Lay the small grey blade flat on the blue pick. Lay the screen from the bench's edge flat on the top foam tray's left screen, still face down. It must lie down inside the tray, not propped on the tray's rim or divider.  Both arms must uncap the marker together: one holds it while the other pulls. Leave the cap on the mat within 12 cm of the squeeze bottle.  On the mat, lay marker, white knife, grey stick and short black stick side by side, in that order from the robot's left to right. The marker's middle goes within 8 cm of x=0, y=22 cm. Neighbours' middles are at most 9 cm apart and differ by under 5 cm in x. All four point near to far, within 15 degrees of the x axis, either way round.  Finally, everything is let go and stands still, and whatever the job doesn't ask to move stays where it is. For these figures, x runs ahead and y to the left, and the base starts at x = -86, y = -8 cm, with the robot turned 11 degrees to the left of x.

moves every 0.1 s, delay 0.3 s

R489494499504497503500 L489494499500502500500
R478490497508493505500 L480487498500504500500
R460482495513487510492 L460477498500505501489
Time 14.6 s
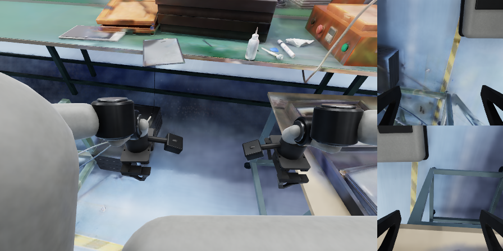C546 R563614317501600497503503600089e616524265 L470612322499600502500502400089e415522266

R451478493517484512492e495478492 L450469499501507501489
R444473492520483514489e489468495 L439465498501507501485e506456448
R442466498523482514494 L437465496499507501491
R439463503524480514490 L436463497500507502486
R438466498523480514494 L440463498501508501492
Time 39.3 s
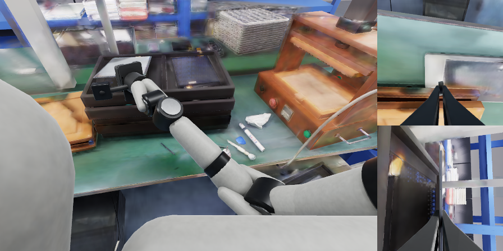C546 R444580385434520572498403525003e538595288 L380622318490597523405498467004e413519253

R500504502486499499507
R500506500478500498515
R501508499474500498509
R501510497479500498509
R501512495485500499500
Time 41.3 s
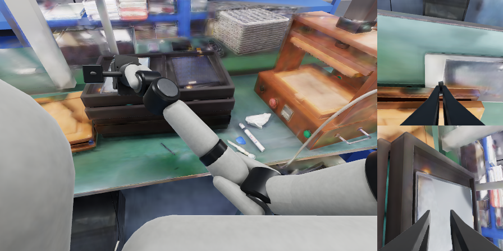C546 R443583376434548557495421561022e536592291 L380622318490597523405498467004e413519253

hold
hold
hold
R506497489501500499500 L511499503
R511495479 L523499506
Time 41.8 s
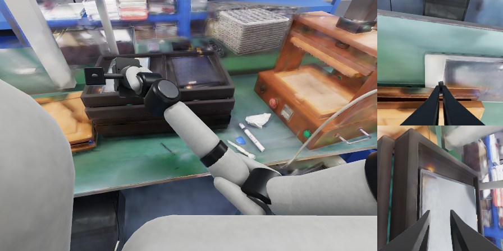C546 R443584376434549557494421561022e538594289 L380622318490597523405498467004e413518253

R520490463502500498500 L542500511
R528488455502501497500 L551497516
R537494453502501497500 L560497518
R544501458501501496500 L561497520
R553510464501501496505e557506483 L564498520
R556512467502501496505e564501480 L565498521
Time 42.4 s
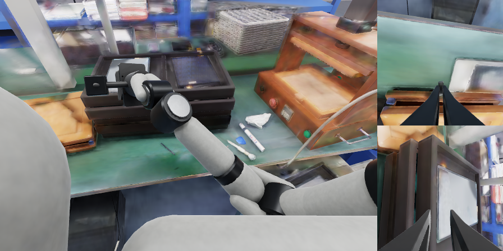C546 R454580358436550558491420559022e550599284 L399623322490597521406498466004e414517252

R559514470502501495500 L565499520501500500497
R559511471502501496500 L566500520
R559514470502501496500 L567500519
R568513475505502492500e591303541 L567499519
R585509480507506491500e566315503 L567498519
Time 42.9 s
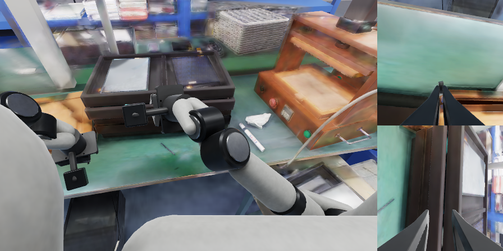C546 R478585342439552560489420559026e575596276 L428623331490597522406498465004e415518257

R604513481506510490500e553341465 L567498520
R607510486506512492505e542379437 L568497522
R593506490506510494505e527421428 L570498521
R569508490505504496505 L570500518
R558513488504501497500 L570500518
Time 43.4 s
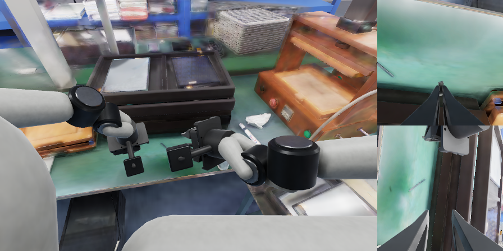C546 R509596325444557561481420558027e607541277 L462623341489597523407497465004e419526273

R562519491503502496500 L568499519
R561519492503502497500 L568499518
R560521495503502497500 L569500517
R559524496503501497500 L569500517e542528533
R557526498503501497500 L570502517
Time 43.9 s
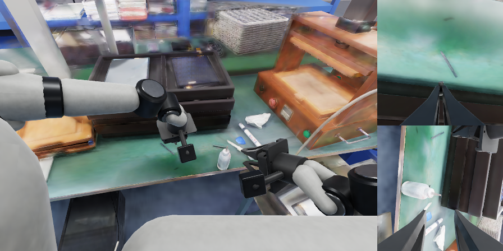C546 R541605319450557565479419554031e614521252 L495623350489597523406498466004e432537292

R556529498502501497500 L569504517
R544522502501501498505 L567508518
R532517499501500499505 L543504510
R536523494497500498500 L543506509500500499497
R525521492497500499500e500512495 L527506509e525513507
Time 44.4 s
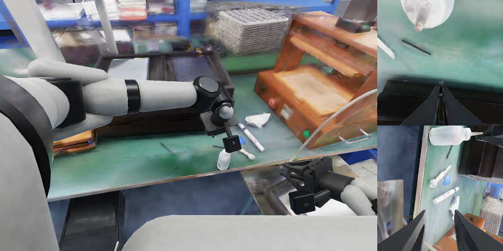C546 R571618320457557570473418551033e615520247 L526626360490597522406498465004e451549306

R511513494501501501500 L517502504
R515511499501500501500e495517486 L526508506
R515511501504499502500e493522482 L520510509
R532518504503501498500e494527485 L533515510
R513511506504499501500e493528483 L525511506e523517504
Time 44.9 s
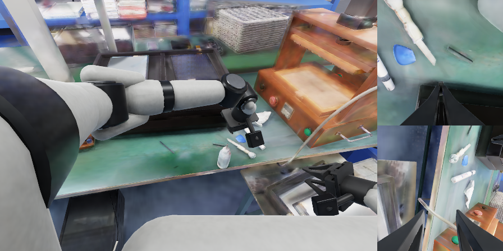C546 R582618314459561567472421554035e616517242 L538622359490597521407498465004e465549306

R510509504506499502500e493528480 L515506502e512511502
R504508504506498503500e493529481 L513505504
R513511505505499502500e494531484 L518512508
R513510503504500501500e496524488 L514511505
R501507502503499502500e498517493 L509506500
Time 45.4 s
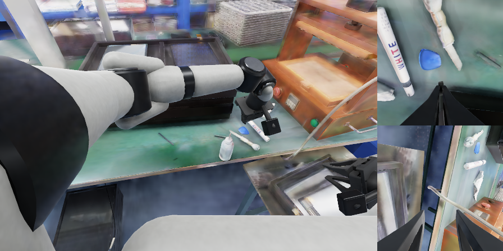C546 R591612314460561569471420553035e612513235 L548614363491597522406499466004e474546309

R495503501502499502500 L504502500e504498499
R495500501 Le504492499
R496499500 L501498502
R495498501 L502499500
R496499501
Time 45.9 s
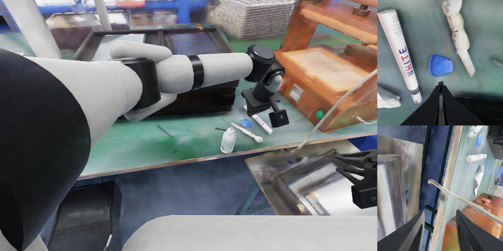C546 R597603316461559570470419551035e614508233 L551605365490597521407498464004e479538308

R497500501
hold
hold
hold
hold
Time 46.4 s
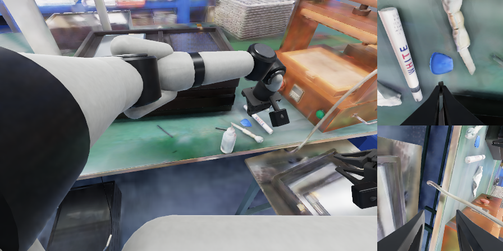C546 R597602317460558570470419550035e614507233 L552605365490597522407499464004e479537308

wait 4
L500509501
L499518502
L497521502
L496521501
L498516501
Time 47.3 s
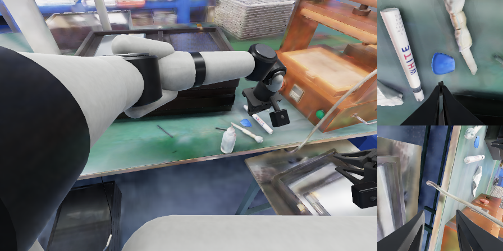C546 R596602316460558570471419550035e614507233 L552607365491597522407499464004e480537308

L500514500e505502499
L500509500500500500514e504499499
L499504500500500500510
L500499502501500500507
hold
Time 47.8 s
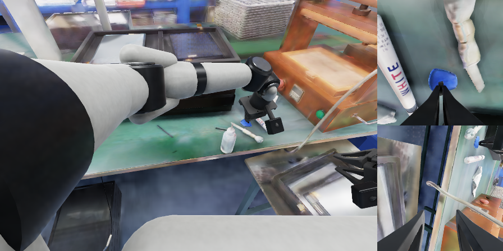C546 R596602317459558570471419550035e614507233 L551615365490597521407498464005e481540308

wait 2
L501487498
L503474495
L518473490499497500513
L530479490498494499513
L535491488498495498517
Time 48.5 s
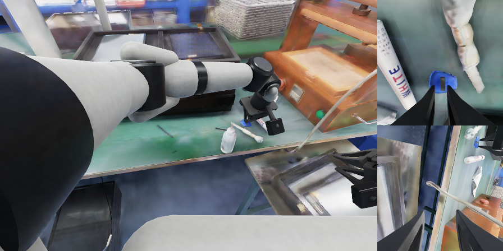C546 R596602316459558570471419550035e614507233 L553610363491597522406499466013e483538307

L535497488498497497510
L517501495498498499506e518496497
L504502498e508495498
hold
L498501501
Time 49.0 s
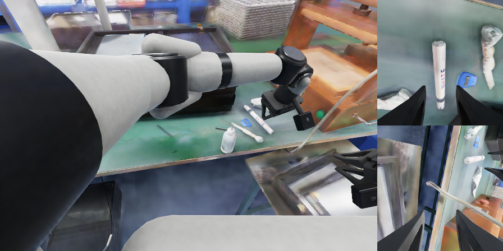C546 R596602316459558570471419550035e614507233 L567604359492598519409501460034e490536307

L498502501
L498502501
L499502500
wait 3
L498510502
L497518504
L496521505
L500520502
L502516501
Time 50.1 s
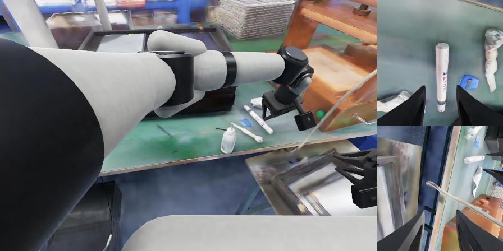C546 R596602316459558570471419550035e614507233 L565607361492598519409500458034e492536306

L501515501
L501511501
L501507500
L502504499501501500466
L502502499501501500466
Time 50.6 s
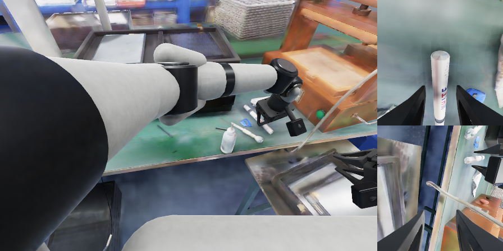C546 R596602316459558570471419550035e614507233 L564614362492598518409500458034e493539306

L502502499500501500481
L501502500500501500486
L502501499500501500486
L502501499500501500486
L503490497
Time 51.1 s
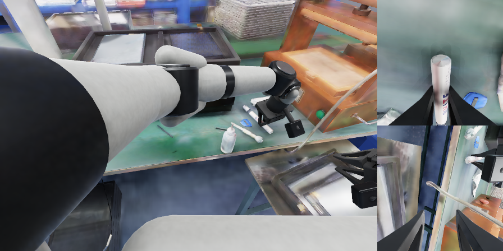C546 R596602316459558570471419550035e614507233 L564615362491598519409500458015e493539306

L503478494
L502472495
L499471500e497479500
L494484504e498485499
L493494505
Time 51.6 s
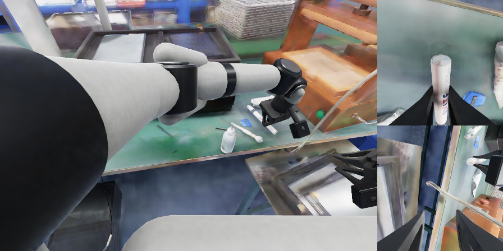C546 R596602316459558570471419550035e614507233 L568609359493598519407501462015e493538306

L495501503
L496501502
L497501502
L496501502
L497501502
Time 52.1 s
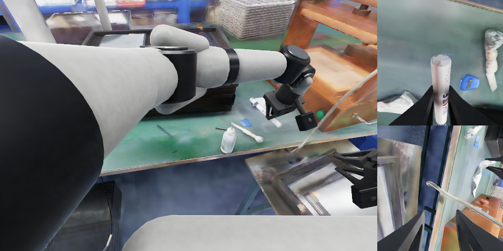C546 R596602316459558570471419550035e614507233 L567604360492598519408500461015e493533306

L498501501
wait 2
L499489495
L497476491
L493457486
L490446483
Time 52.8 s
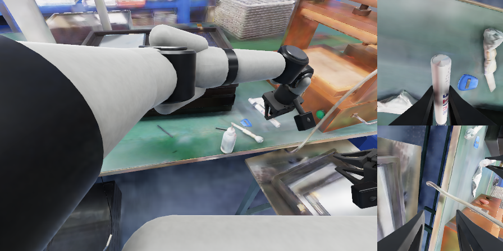C546 R596602316459558570471419550035e614507233 L566604359492598519409500460015e491532306

R487499500501499501500 L481446481501503500490e470458493
R474497499503498502500 L471455478501507500490e463457489
R452495497504496504500 L454472478502512501490
R442493497506494505500 L443484477502515501490
R432492498507493506500 L435494475501517501490
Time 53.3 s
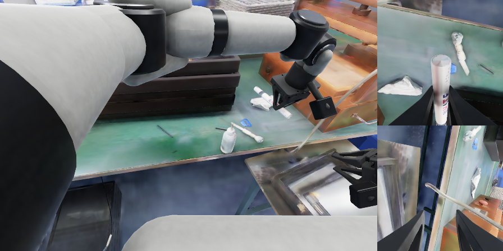C546 R591601316457557571471418549035e614508233 L560581347494598518406501465015e477519303

R433494499508494505500 L433498476501518500490e436483466
R431494498507494505500 L433502475501519500490e440484461
R430494498507494506500e513518534 L434502478501518500490e445487459
R430494500506493506500e515525545 L433506479501518500490e449492459
R431497499504494507500e513533551 L432505482502518500490e452495457
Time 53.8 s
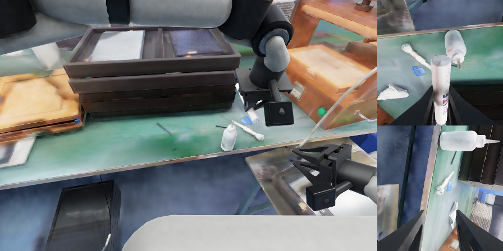C546 R559594315447545572474411538035e610509233 L531574333499598520400501495015e448505292

R431497501504494506500e508541556 L431509483501518500490e458498457
R427492505506492506500e502549559 L432512484500518500490e464501458
R426488509507492506500 L431517483500518501490e468504460
R427492508505493506500 L432518483500519501490e472505460
R431491510505493506500 L435516485500518500490e477504463
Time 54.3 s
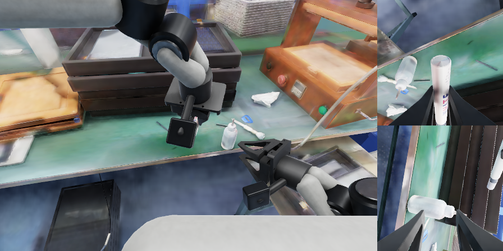C546 R521587317435529570480404522035e612524255 L495575321508598520406501533015e425501267

R435492511505493506500 L438514487500516500490e482502464
R452496508504495504500e476542527 L453512488499512501490e488499473
R464496506503497503500e481533515 L466509490499508501490e493497482
R484500502 L484502494499504500490
R495498501 L493498500
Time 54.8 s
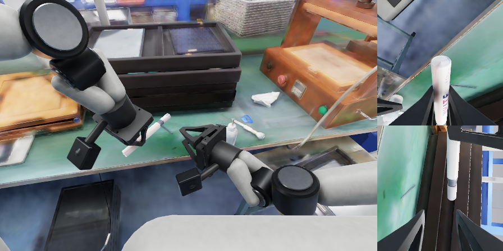C546 R489581322424515564488401509035e604545278 L465584314512598518420499560015e416504249

R501499503 L499497503
R502500503 L499497503
R502500503 L499497503
R502500503 L499497503
R501500502 L500497502
L500498501
hold
